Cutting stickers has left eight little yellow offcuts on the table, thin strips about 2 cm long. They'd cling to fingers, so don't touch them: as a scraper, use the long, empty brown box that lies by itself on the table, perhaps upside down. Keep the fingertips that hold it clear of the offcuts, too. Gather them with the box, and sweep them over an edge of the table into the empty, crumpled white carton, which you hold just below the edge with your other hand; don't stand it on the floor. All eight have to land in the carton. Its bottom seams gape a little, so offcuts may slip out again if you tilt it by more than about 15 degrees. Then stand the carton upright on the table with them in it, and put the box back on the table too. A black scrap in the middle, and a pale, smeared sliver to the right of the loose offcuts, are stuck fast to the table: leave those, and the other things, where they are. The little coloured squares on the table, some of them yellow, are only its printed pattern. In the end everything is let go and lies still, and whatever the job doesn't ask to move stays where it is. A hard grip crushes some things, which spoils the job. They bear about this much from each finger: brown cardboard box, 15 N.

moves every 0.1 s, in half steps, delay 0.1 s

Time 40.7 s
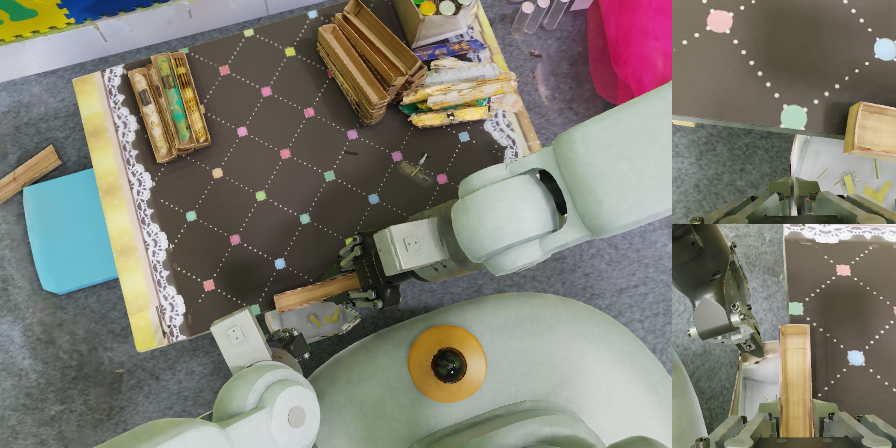C576 R494708281443581489470492595022e611600314 L478729269493594532589492544005e421602210

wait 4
R501486502 L481502493
R501472504 L459504486
R504476534497502499500 L438504472
R504486560494504499500 L432504464
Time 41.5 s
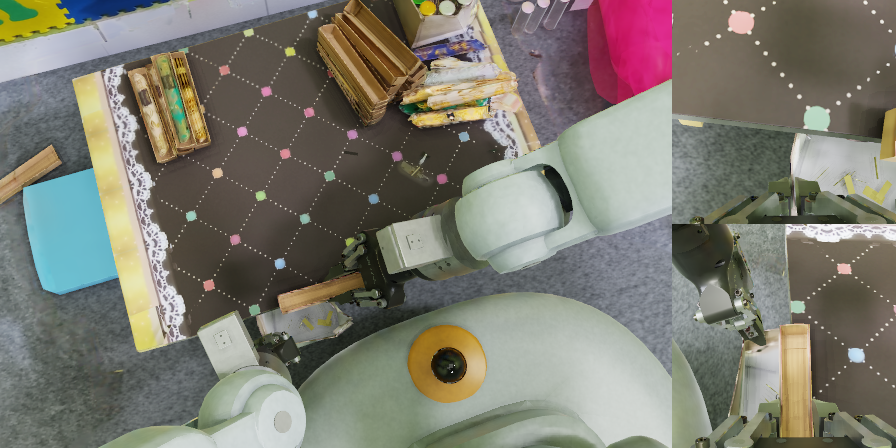C576 R496706281444582487469494595022e612598314 L474729268494594533589491544005e420600206

R505494572497506499500 L442504464
R503498565498504501500 L448502458e492478442
R506502559496504501500 L448500451e492476435
R508504562497504499500 L450502444
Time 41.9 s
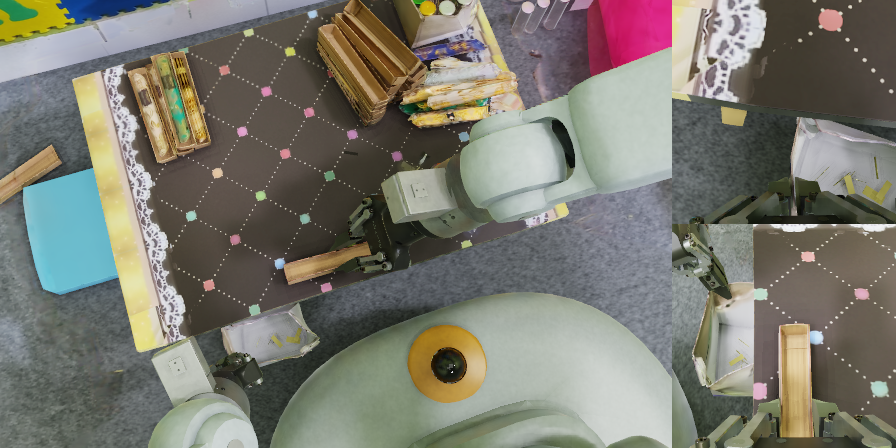C576 R498706292445582485471498596022e614595315 L463729260493594533590491544005e417594196

R502506542 L454502447
R496510519 L457502440
R497512502 L455504437
R499508498 L469474454
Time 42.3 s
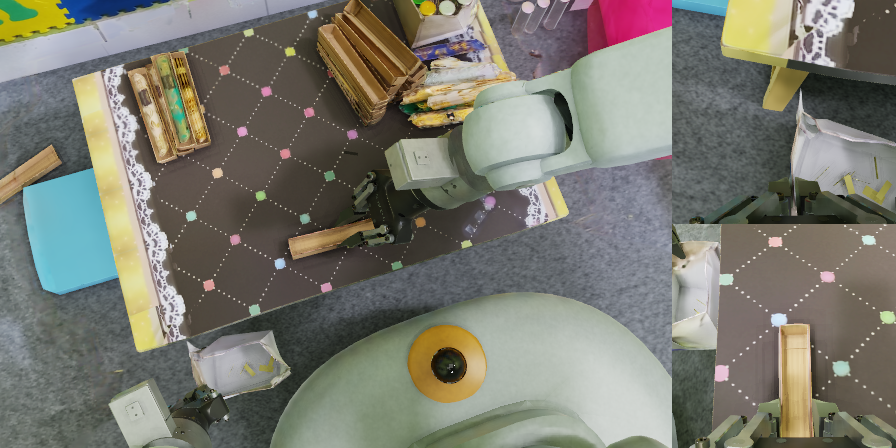C576 R499707299445582485473499596022e614594315 L454729250493594533589491544005e417588185

L478444471
L490434490
R497502499498500501520 L494432499
R497502499498500501520 L498428501
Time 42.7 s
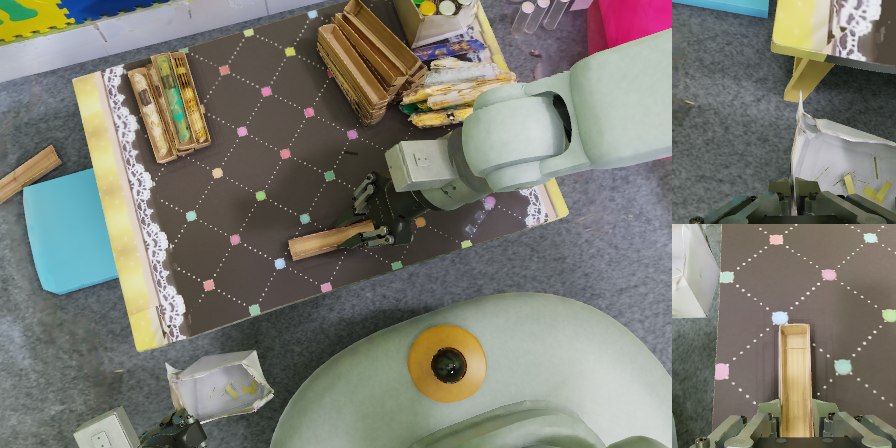C576 R499708299445582485473499596025e614595315 L450720244493595532589492544005e418580174

R497500499500500500515 L499422506
L501448504
L499448506
L498436501
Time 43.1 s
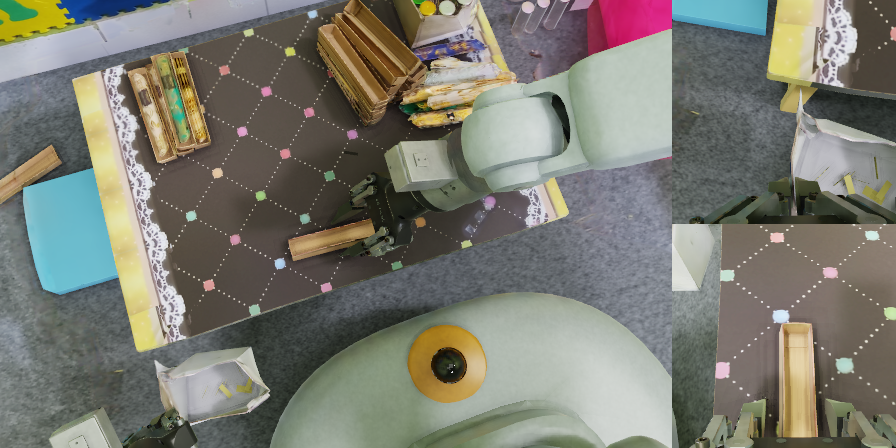C576 R499709298445582485473499596042e614595315 L450707244493595532590492544005e420573165

L496422505
L502448506
R509484503 L495458528
R518472505 L489456544
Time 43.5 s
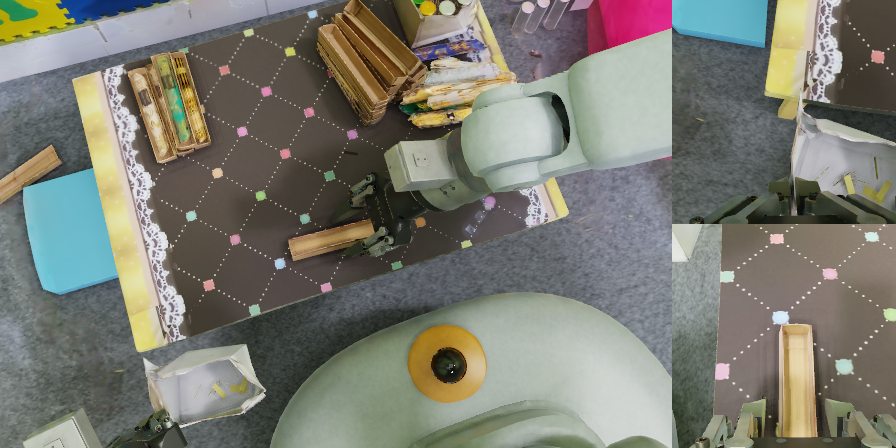C576 R499708298445582485473499596042e614595315 L450696244493595532589492544005e424568157

R517474508 L484458544
R520470508 L485480553
R527462508 L483496564e478522549
R529458511 L477500573
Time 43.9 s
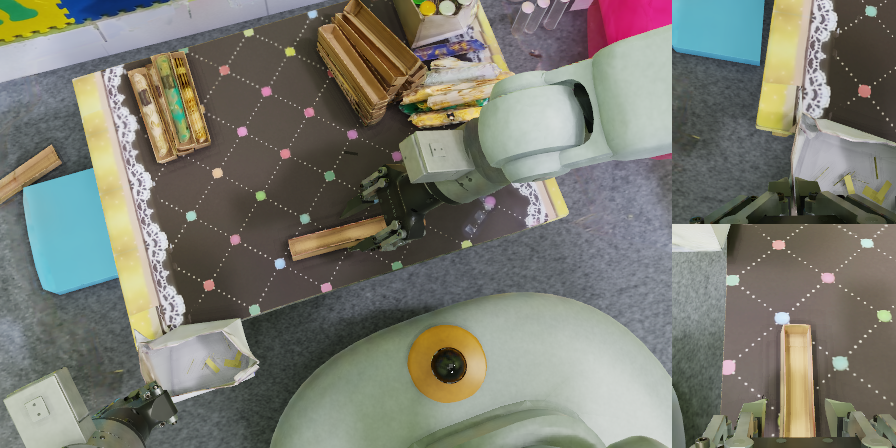C576 R502702299445582485472499596042e619591315 L448691254494595532589491544005e422570160

R527458508 L475502570
R530458509 L476502572
R530458509 L476500572
R519476507 L479512555
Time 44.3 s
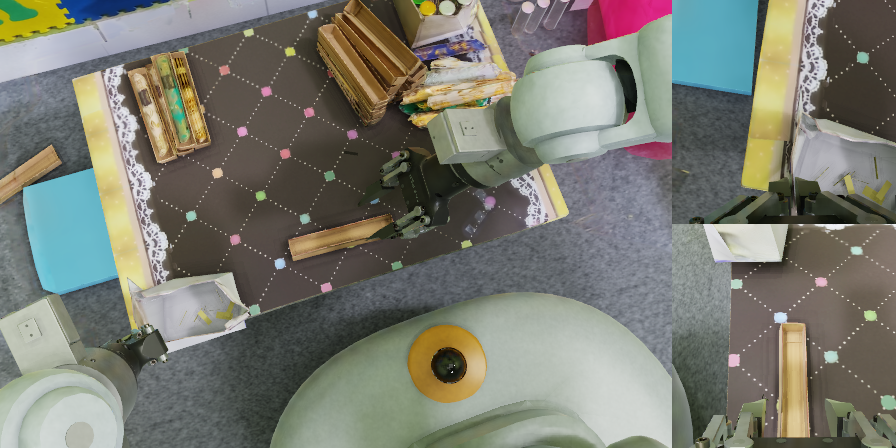C576 R508694301445582485473499596042e626585314 L444691268494595532589491544005e418576171

R507492503 L484526540e494532533
L489526519e498526518
L495522503
L497512499499498498523
